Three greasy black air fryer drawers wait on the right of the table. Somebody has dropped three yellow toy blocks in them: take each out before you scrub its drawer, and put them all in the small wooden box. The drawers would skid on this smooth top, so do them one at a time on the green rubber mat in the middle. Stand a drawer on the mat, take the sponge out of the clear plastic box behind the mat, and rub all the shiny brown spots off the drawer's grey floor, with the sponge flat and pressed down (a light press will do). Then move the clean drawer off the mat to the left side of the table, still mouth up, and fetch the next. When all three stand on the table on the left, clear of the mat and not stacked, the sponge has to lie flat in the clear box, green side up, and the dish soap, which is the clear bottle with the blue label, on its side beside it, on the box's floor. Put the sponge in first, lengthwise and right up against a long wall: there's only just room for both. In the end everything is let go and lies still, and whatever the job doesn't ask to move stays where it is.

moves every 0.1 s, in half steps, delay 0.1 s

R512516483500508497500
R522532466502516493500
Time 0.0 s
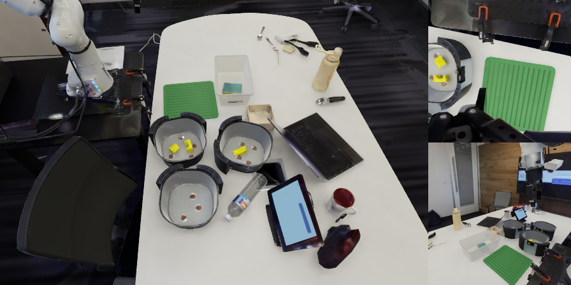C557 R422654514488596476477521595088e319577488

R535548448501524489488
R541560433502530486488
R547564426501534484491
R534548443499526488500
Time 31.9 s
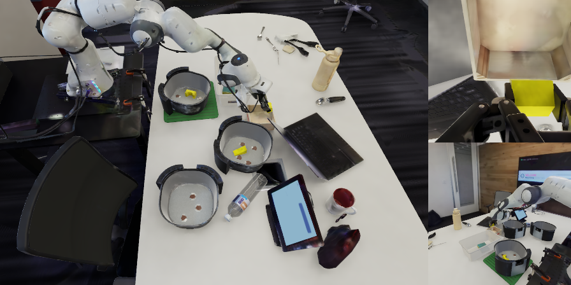C557 R570757470548588501494503600040e439647484

R514570499
R514568499
R514546499
R513524500
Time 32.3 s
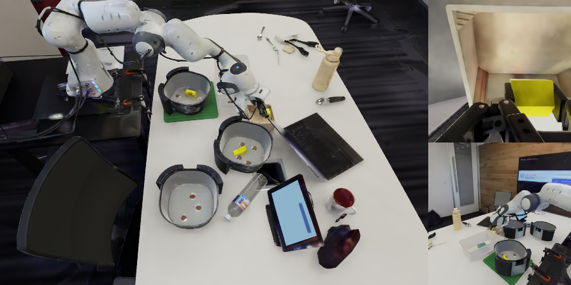C557 R570768469549587500494503600040e439658483

R513508500
R511496501
R508496501
R507498502
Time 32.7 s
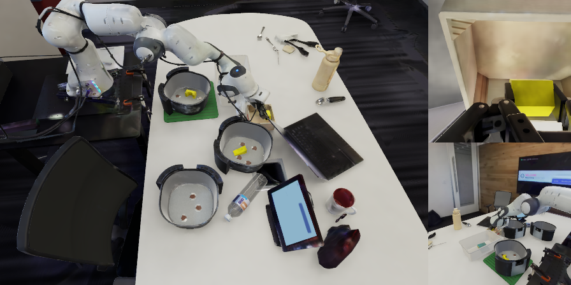C557 R571770469550587500494503600040e438663484

R502500503500500500514
R501502502500500500512
R498502501500500500512
R498502501500500500507
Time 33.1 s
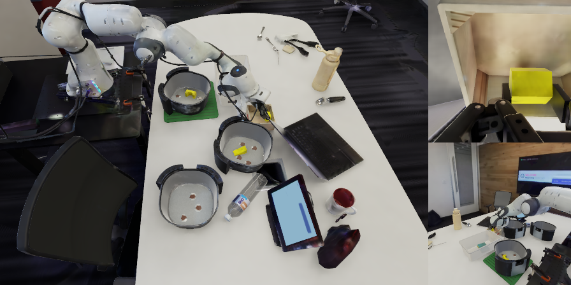C557 R572770469550586500494503600049e438663484

hold
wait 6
R500474500
R500448500
R498404501
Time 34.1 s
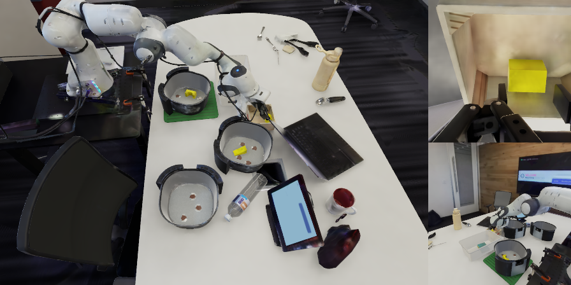C557 R572769470550586500494503600052e438662484

R493366500
R476348506501500504500
R460344511502502509500
R423382521503504513500
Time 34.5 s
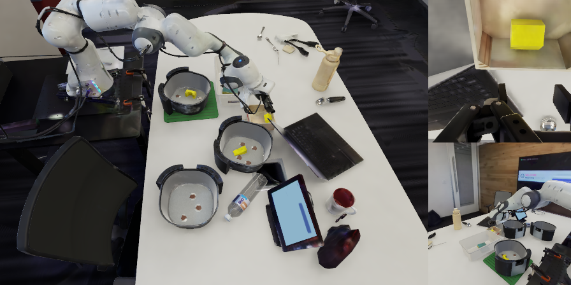C557 R576750469553585500494503600052e439647484

R393422532505506519500
R377458537506508521500
R368478539503510520500
R366486535505512519500
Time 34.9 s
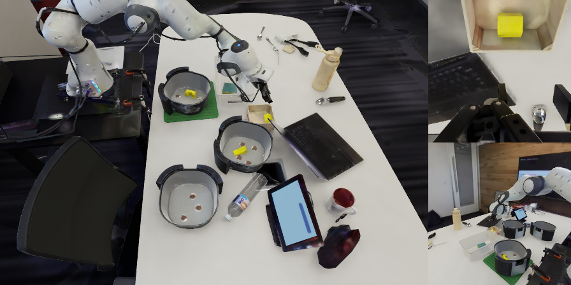C557 R568741474548588502496501600052e438631485

R366488533503512518500
R391486519503510513500
R391482516501512512500
R389480517501514512500
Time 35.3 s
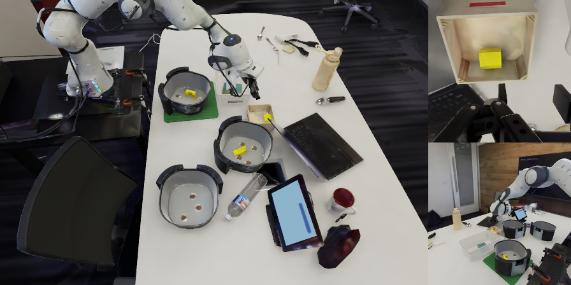C557 R555742480541591502499498600052e434620488

R383480522500514513500
R402480517500512510500
R401478519500512510500
R396478519503514510500
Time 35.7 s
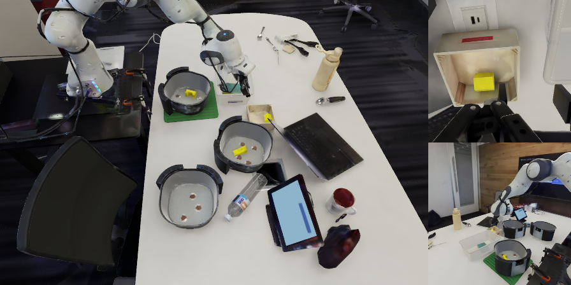C557 R543742485535594502503497600052e431612491

R387480521501514512500
R405480515502512509500
R402478517502514509500
R399478520502514509500
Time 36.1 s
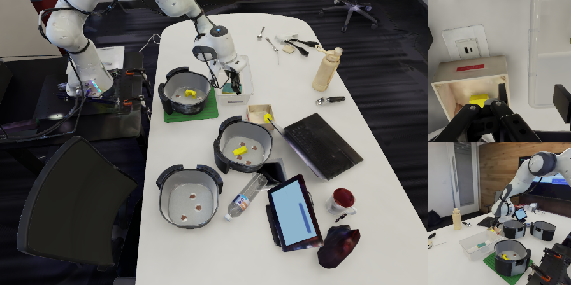C557 R532742489530595502507496600052e428606494

R390478522501516512500
R409478517500512507500
R406478519502512509500
R402478520502514509500
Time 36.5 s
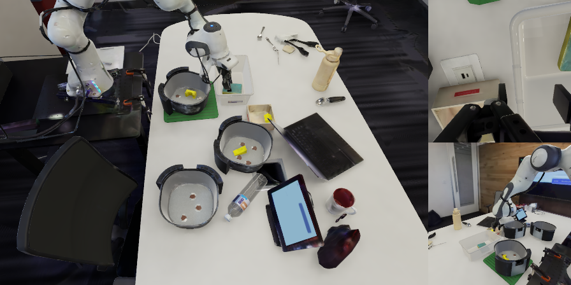C557 R520742494524597501511496599052e423600498

R390478522501516512500
R408478515502514509500
R406478519502514509500
R402478520501514512500
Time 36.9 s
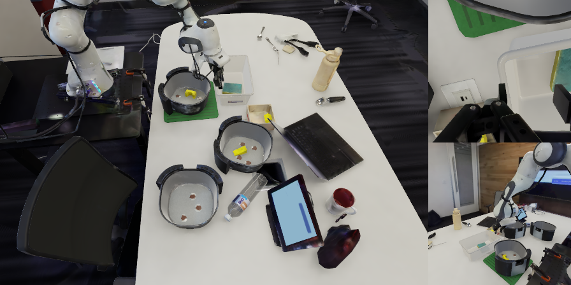C557 R509742499519598501516496599052e419595501

R392478523503514513500
R408478518501512512500
R405478521503514510500
R400478521501514512500
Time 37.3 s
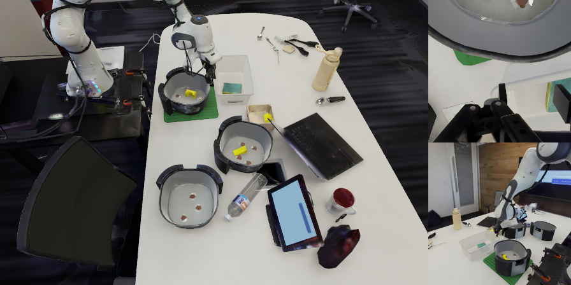C557 R498742503514599500520497598052e415591504

R390478524503516513500
R409478520503514510500
R409476520503512510500
R414478516503512510500
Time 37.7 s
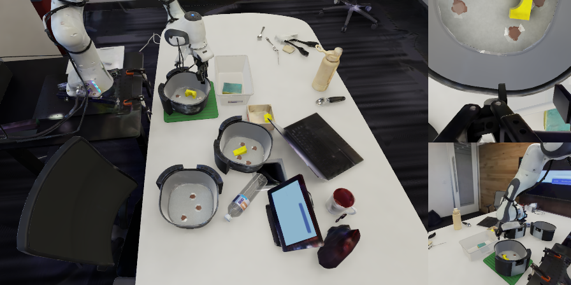C557 R488742507509600499524498597052e411588507

R415478515503514510500
R423478514502512509500
R431478513502512509500
R441480508502510506500
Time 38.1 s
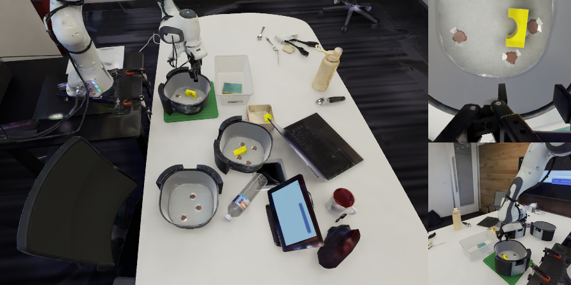C557 R479741511505600499527499596052e408586508

R448480505502510506500
R456480501502508506500
R460480501502508506500
R461482502502508503500
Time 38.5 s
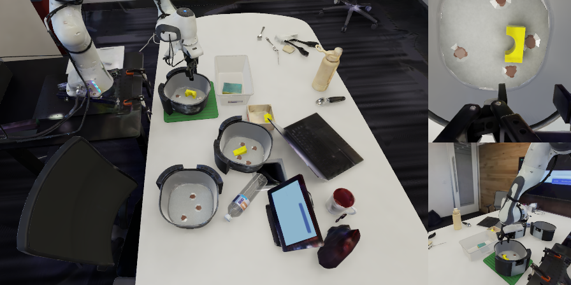C557 R473741513502600499529500596052e405584509

R461482502502508503500
R463482501502508503500
R469482499502506503500
R475482497501506502500
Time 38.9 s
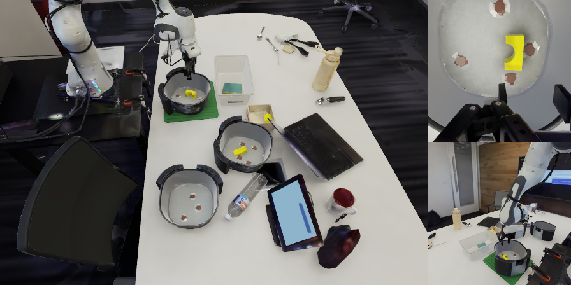C557 R471741514501600499530501595052e405583509

R478482494501506502500
R481482495
R481482495
R481482495
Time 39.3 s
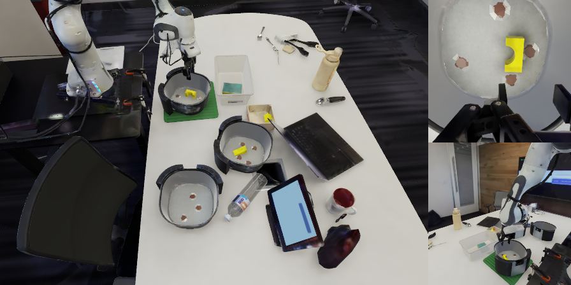C557 R470741514501600499531501595052e404583509

R484484495
R489488499
R493492500
hold
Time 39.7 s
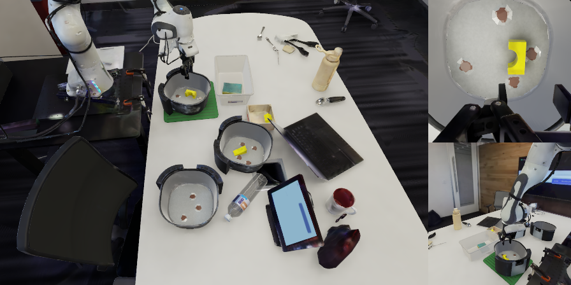C557 R468739513500600500533500594052e402581509

hold
R503504500
R504504499
R504504499
R504504499
R504504499
R504504499
R504504499
R504504499
R504532499
R504560499
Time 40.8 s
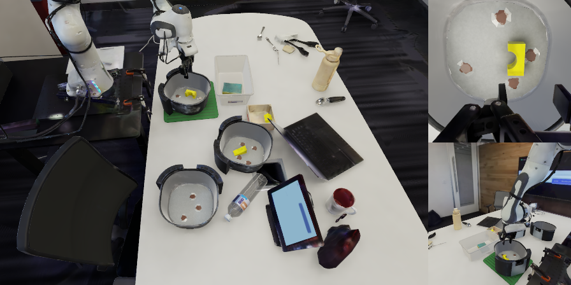C557 R467738513500600500533500594052e402581509

R507588500500496500500
R511606501
R514616499
R517594499
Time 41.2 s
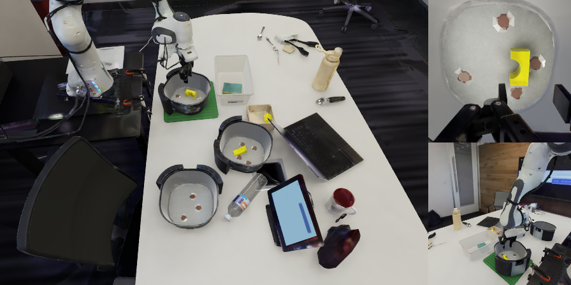C557 R466750513499600499533501595052e409588511

R517588502
R518580504
R518574507504498495500
R515566506504498495500
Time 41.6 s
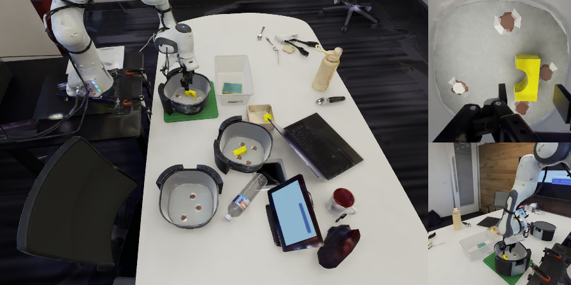C557 R467761512498600499532502595052e417596512

R514554505
R514544505
R513536507
R513530507
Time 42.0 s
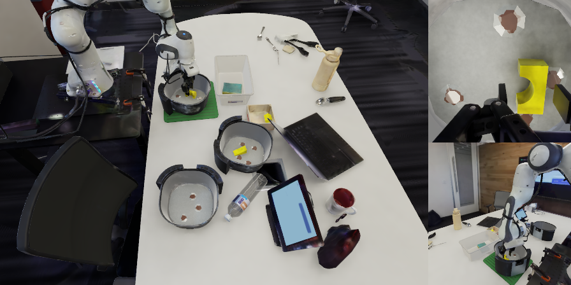C557 R467768512498600499532502595052e423602511

R512528509
R510526507
R510526507
R509526505
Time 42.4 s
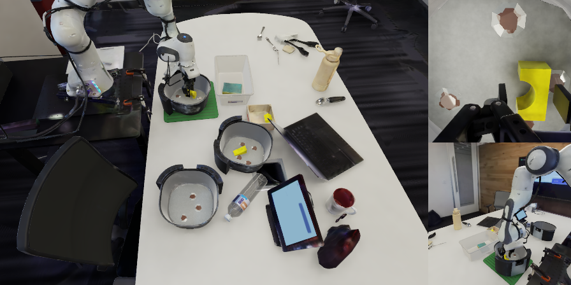C557 R467772512499600499532502595052e425605511

R509520505
R509514505
R509508505
R509504508
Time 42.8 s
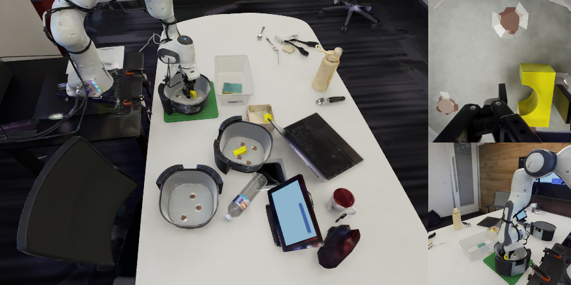C557 R467774512499600499532501595052e426608511

R506502505
R504502502
hold
R500500500500500500460
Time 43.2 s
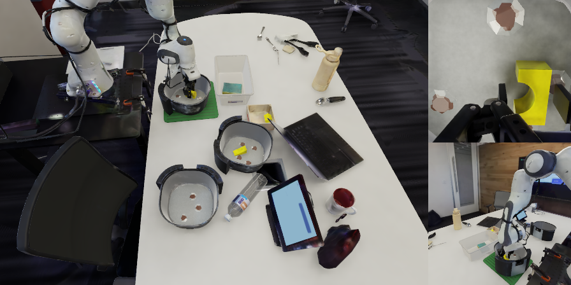C557 R468774513500600500532500595052e427608510

R498500501500500500460
R500500503500500500460
R498500501500500500461
R500500500498500501470
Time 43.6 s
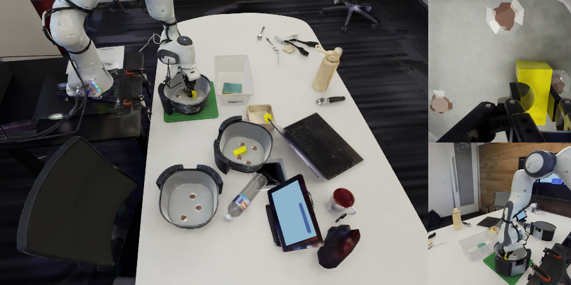C557 R468775513500600500532499595030e427608510

R500500500498500501470
R500500500498500501470
hold
hold
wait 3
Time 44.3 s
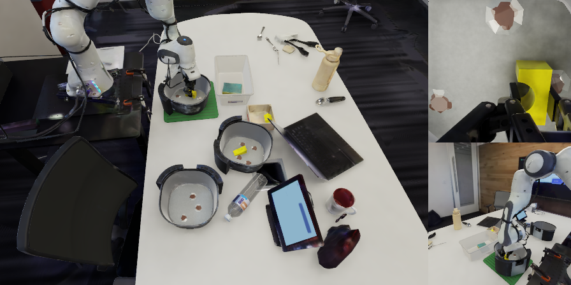C557 R469774513501600500531500595030e427608510

hold
hold
hold
hold
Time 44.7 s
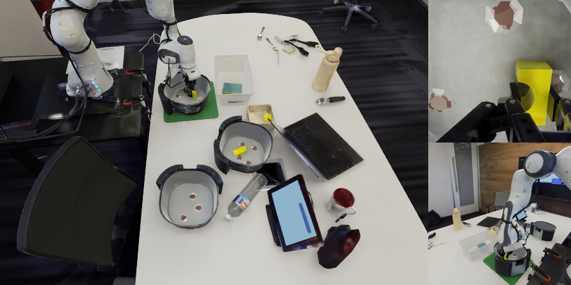C557 R469774513500600500531500595030e427608511

hold
hold
hold
hold
hold
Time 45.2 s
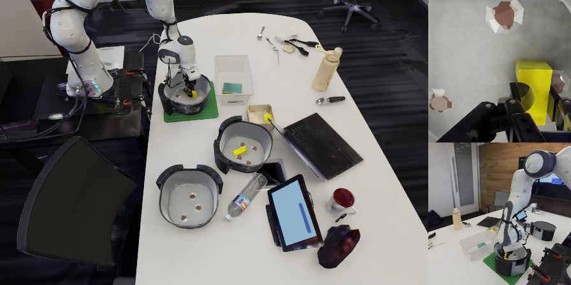C557 R469775513500600500531500595030e427608511

R497474500
R497450500
R497404500
R497362502
R494330505
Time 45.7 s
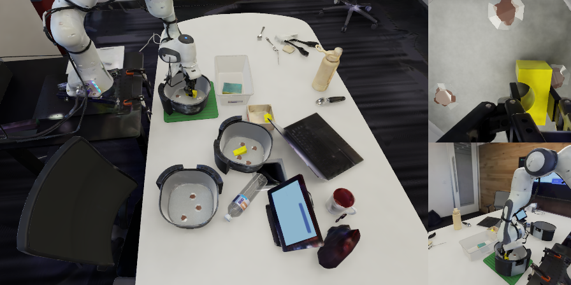C557 R470771512500600499532501595030e424605511

R485358507
R481354505
R497370487500494497490
R521374471498492497490
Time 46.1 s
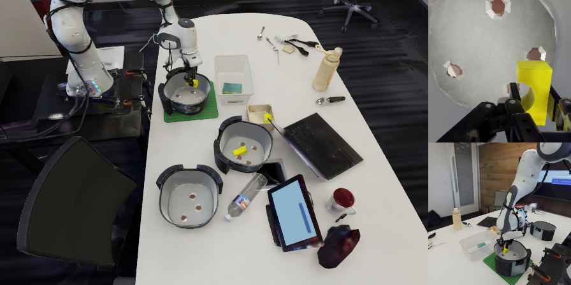C557 R472750513500600500532500595030e412590511

R545404457496490495490
R559436452496488495490
R571464451495486494490
R556484464496486495490
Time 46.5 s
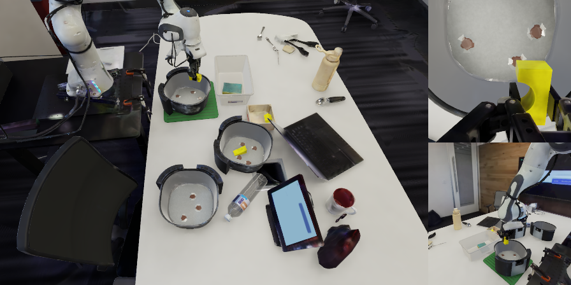C557 R480738507503600498530501595030e406584508

R563494461496484495490
R571500455495484496490
R587502448494482495490
R571504458495484496490
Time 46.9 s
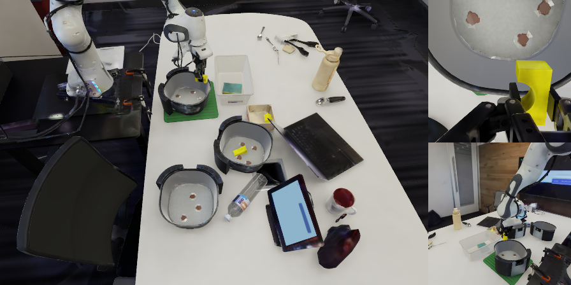C557 R487737503505600497527501596030e408586507

R574506455495482496490
R579506455493482498490
R588504450492480496490
R572504459495484496490
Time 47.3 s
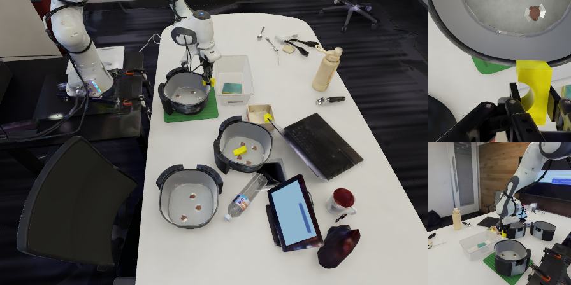C557 R497737497507600495523503597030e413589506

R575504457495484496490
R579504455495482496490
R589504449493480498490
R572504459495484496490
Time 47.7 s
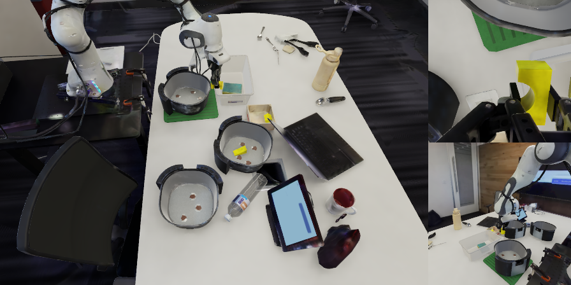C557 R507737491509599494519505598030e417593504

R577506459495484496490
R580506456495482496490
R590506453493480498490
R573506461495484496490
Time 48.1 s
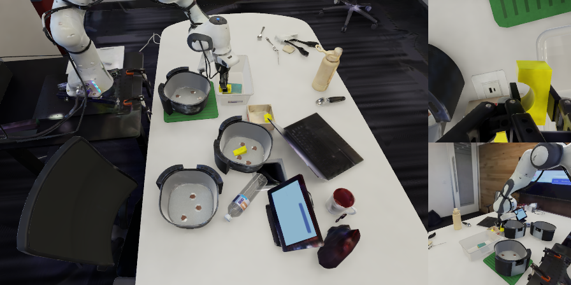C557 R517737485511599492515507599030e421598503

R578506460495484496490
R582508459495482496490
R591506455495482496490
R575506463495484496490
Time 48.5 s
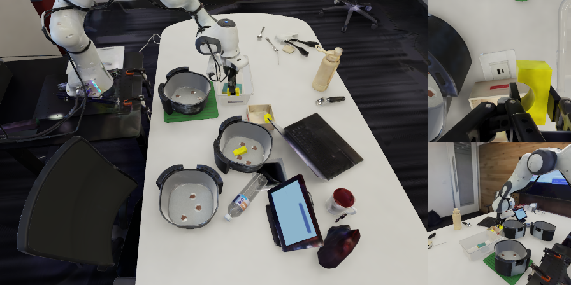C557 R527737479513599490511509599030e426603501

R578506460495484496490
R583508456495482496490
R593506454495482496490
R578506460495484496490
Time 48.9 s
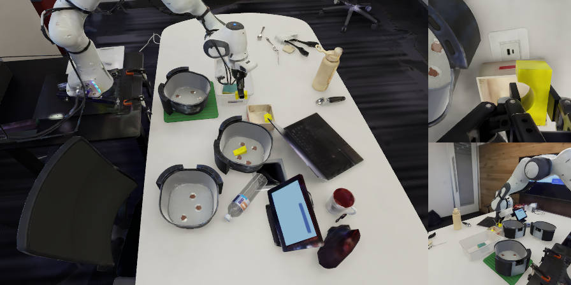C557 R537737474515598488507511599030e430610498

R577512459495484496490
R572516462495484496490
R572516465495486496490
R567514466496486498490
